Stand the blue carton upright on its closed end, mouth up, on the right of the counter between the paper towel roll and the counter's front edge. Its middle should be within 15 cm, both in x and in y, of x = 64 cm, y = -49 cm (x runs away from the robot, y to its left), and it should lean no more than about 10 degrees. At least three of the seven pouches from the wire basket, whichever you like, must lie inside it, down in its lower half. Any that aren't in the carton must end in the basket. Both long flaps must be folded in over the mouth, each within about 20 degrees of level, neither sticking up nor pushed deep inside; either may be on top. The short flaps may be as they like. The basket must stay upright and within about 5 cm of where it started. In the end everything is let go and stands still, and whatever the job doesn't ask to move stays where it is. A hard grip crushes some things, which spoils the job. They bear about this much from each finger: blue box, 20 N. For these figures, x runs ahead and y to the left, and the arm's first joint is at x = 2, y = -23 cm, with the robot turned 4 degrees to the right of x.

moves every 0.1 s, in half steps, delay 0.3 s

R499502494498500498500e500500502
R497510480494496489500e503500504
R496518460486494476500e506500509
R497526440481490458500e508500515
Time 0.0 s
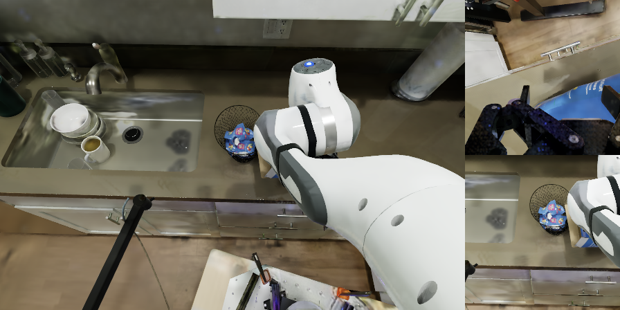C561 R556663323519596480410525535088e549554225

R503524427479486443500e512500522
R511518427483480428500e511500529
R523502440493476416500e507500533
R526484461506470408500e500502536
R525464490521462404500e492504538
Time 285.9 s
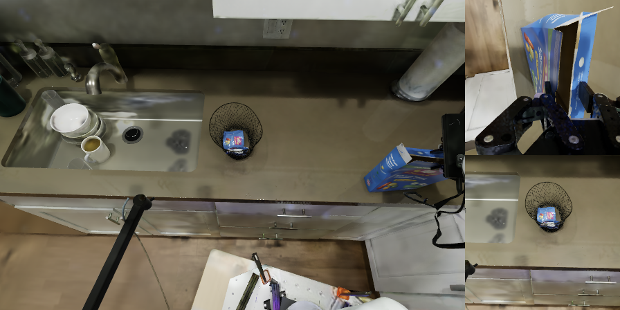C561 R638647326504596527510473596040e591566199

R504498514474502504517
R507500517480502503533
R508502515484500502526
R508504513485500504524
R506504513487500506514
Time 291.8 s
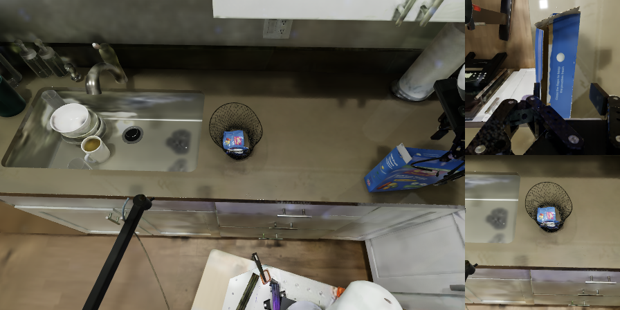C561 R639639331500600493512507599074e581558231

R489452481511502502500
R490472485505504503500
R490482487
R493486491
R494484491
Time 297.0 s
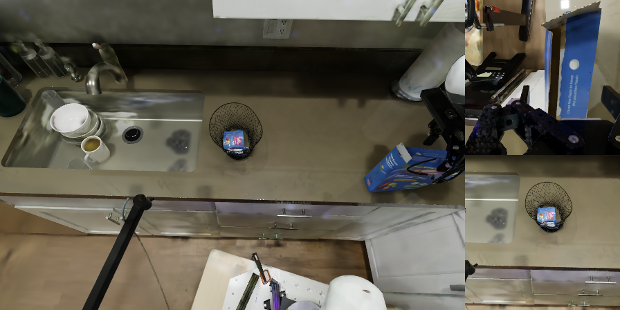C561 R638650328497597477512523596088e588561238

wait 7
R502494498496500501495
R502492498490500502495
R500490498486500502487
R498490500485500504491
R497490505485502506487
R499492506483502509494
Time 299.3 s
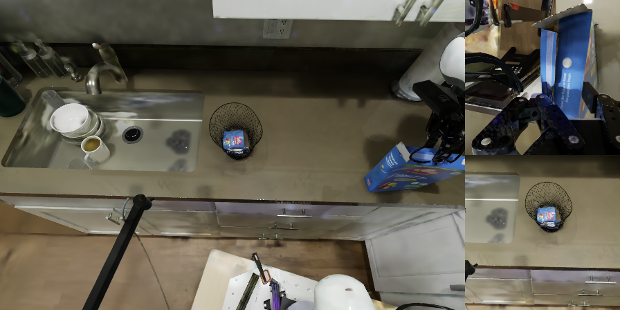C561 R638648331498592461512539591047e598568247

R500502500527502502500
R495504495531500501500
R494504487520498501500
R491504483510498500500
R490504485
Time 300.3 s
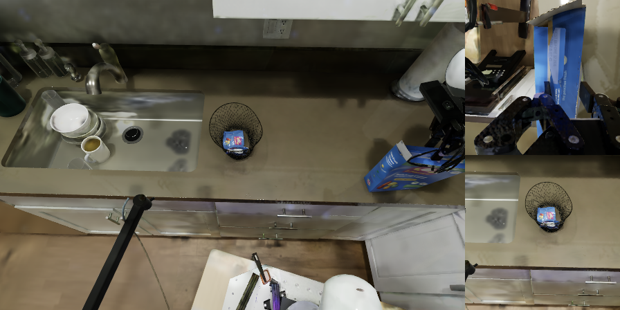C561 R639649333499597476514524596041e593564240

hold
hold
hold
hold
R500486502500500500508
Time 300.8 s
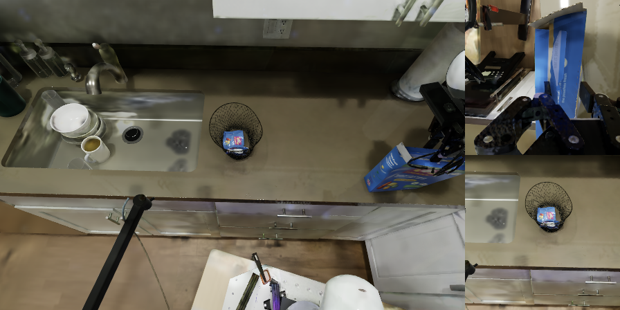C561 R639649332498597476512524596041e592563240

R500474500500500500508
R500466502506500499506
R503460504512500500500
R505464507526500496500
R508474511536502494500
R507486507539502490500e423466449
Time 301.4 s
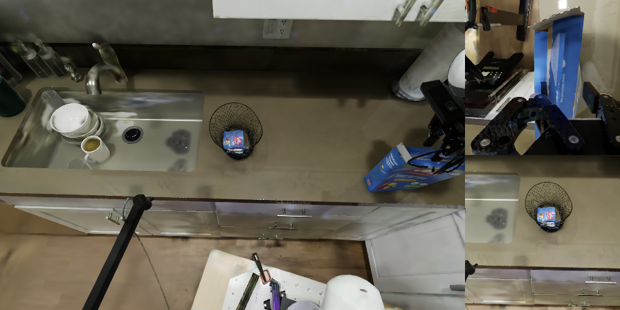C561 R638646333497598479512521597049e590562237

R509498503539502488500e462480423
R506508499525500490500
R500508498515500496500
R498504498508500499500
hold
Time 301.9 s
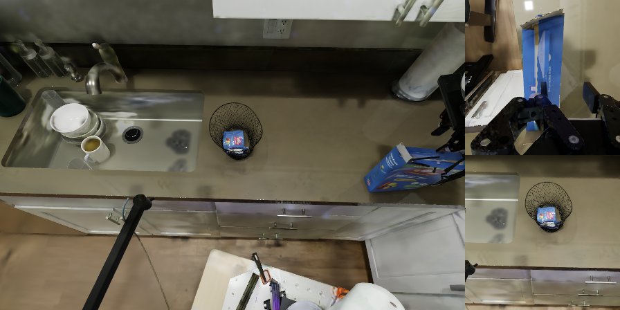C561 R639641336501600504513496599049e582558230

hold
hold
hold
hold
hold
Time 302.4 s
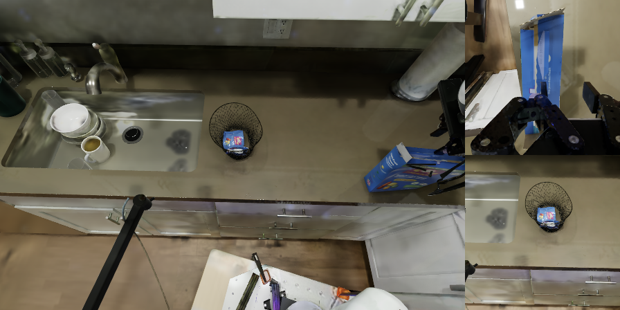C561 R639642336501600507512493599049e581557226

hold
hold
hold
hold
hold
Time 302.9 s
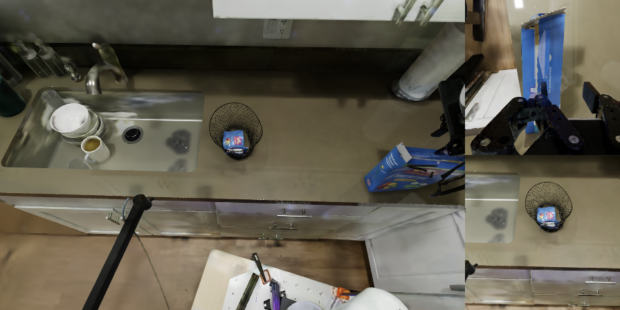C561 R639642336501600508513492599049e582558225

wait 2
R500510502
R500518502
R500520502
R502522502
R506522501
R506520501
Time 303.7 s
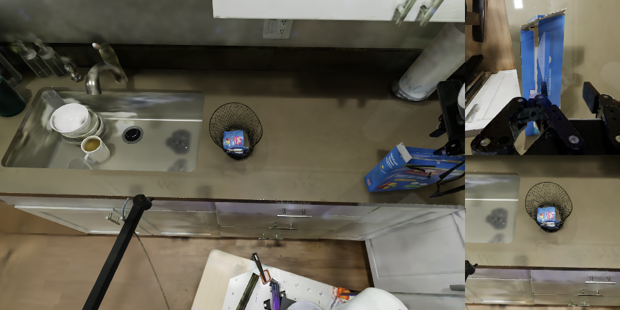C561 R638643336501600508513492599049e582558225

R507518503
R505516503
R505516503
R505514503
R505510503
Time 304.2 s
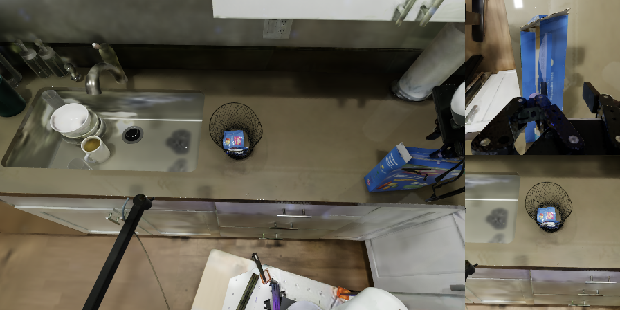C561 R638646336502600508513492599049e582558225

R505508503
R504508501
R504508501
R504508499
R504508497
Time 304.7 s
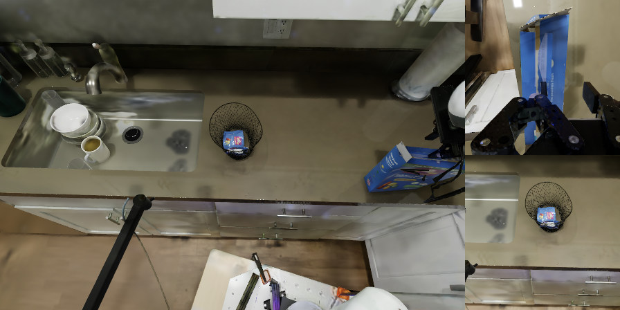C561 R639647336502600508513492599049e582558226

R501508496
R501508496
R501508496
R501508496
R501508496
R501508496
R501508496
R501512496
R501514496
R501514496
R501514496
R501514494
R501516494
R501516494
R501516494
R501516492
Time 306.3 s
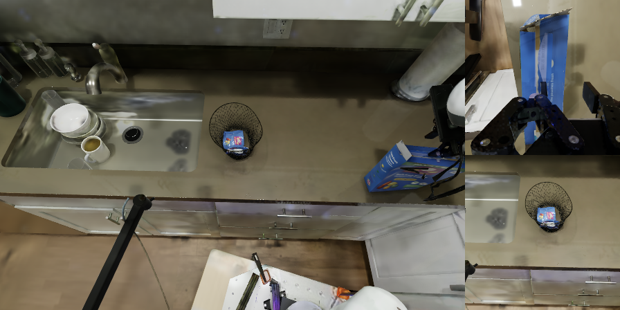C561 R639647337503600508513491599049e582558227

R501516492
R501516492
R501516492
R501516492
R501516492
R501516492
R500500490
R500484490
R499468484
R499452478
R493436457494500503539
R491424441492498503539
R486418421490500504536
R484416411491500506526
R481416404491500506517
R480416400493500505508
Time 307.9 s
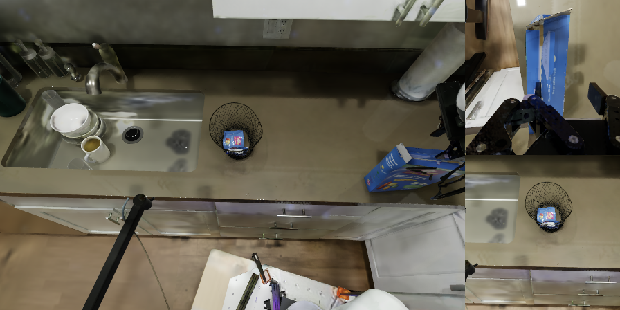C561 R638640332503600505512495599071e582558222

R484436426494500503500
R488454449
R493472471
R495484479
R495486481
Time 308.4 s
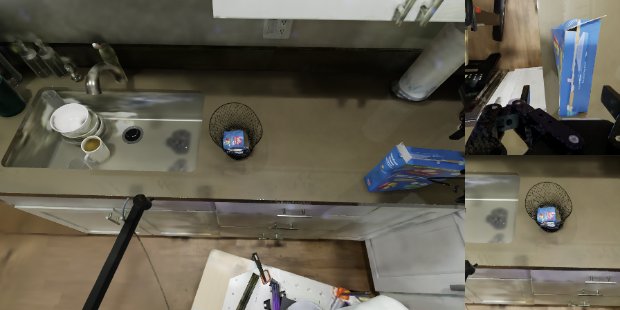C561 R636629319500600501512499599088e584560211

R495488483
R496488485
R498490490
R501494494
R502496498
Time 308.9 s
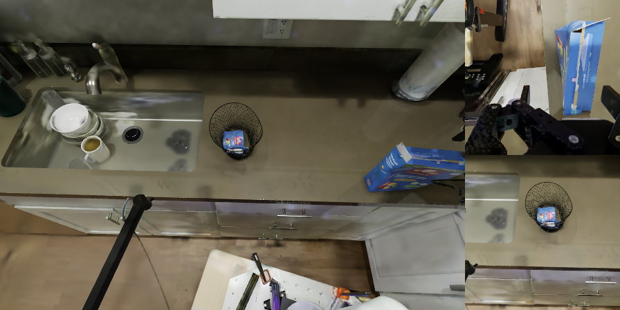C561 R635628317500600500512500599088e585560209

hold
hold
hold
hold
hold
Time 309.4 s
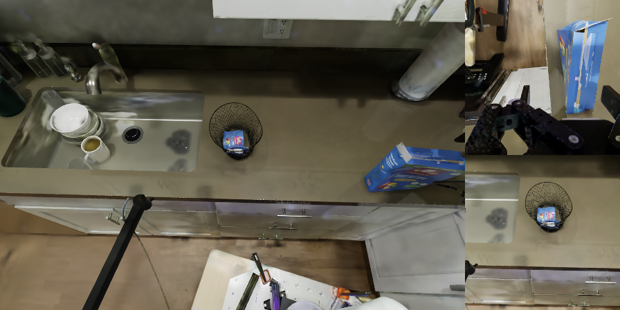C561 R635627316500600500512500599088e585560208

hold
hold
hold
hold
hold
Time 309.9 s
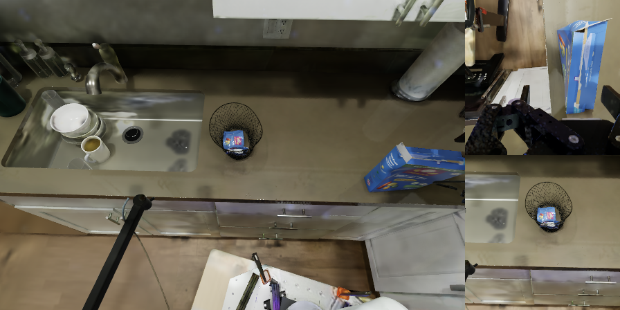C561 R635627316500600500512500599088e585560208

hold
hold
hold
hold
hold
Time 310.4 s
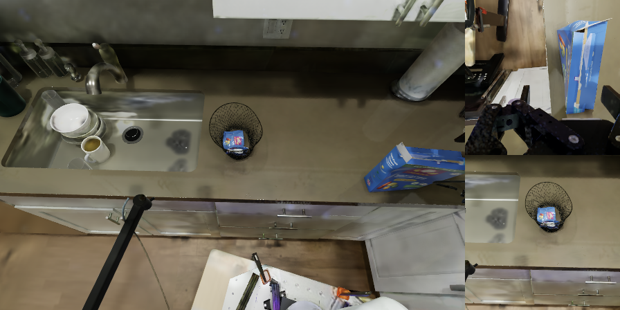C561 R635627316500600500512500599088e585560208

done
